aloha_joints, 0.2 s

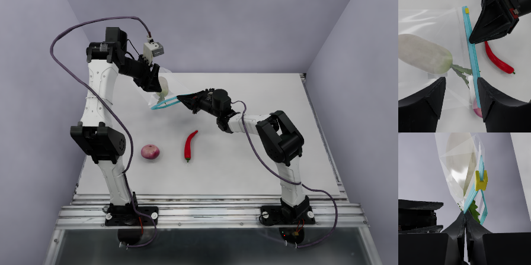R joints 35 125 79 44 -20 109, 446 119 193, 57 82 -6, -31 15 -94, 2. L joints -2 117 136 -81 40 40, 431 202 281, 34 -66 -67, -81 -57 14, 45. Camera -117 43 856, 50 0 -86, -1 -100 0
[-0.030, 2.040, 2.367, -1.406, 0.703, 0.691, 0.51, 0.612, 2.190, 1.372, 0.764, -0.341, 1.899, 0.02]

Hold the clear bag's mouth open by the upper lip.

[-0.030, 2.040, 2.367, -1.406, 0.703, 0.691, 0.51, 0.599, 2.166, 1.486, 0.395, -0.393, 1.824, 0.00]
